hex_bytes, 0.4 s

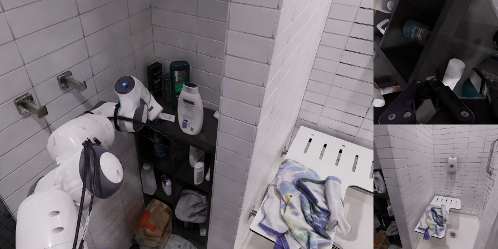R -132 762 1005, 19 79 59, -1 -60 80, 52. Camera 915, 0 63 78, 100 0 0

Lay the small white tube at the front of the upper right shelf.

80F7E08128088457E36A0
